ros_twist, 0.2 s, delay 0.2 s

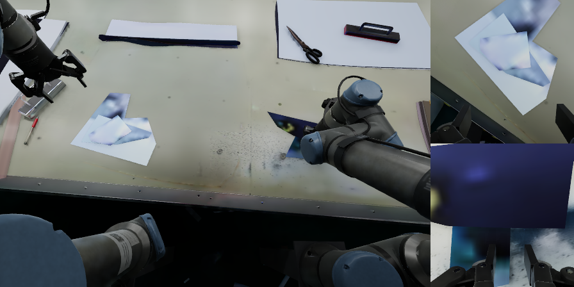R 414 -365 29, 0 0 -100, -36 -93 0, 32. L 444 414 289, 0 0 -100, 58 -81 0, 87. Camera 72 0 757, 43 1 -90, 1 -100 -1

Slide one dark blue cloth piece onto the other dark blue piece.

right_twist: {linear: {x: -0.008, y: 0.004, z: -0.002}, angular: {x: 0.00, y: 0.00, z: 0.00}}
right_gripper: {position: 0.032}
left_twist: {linear: {x: 0.000, y: 0.000, z: 0.000}, angular: {x: 0.00, y: 0.00, z: 0.00}}
left_gripper: {position: 0.087}
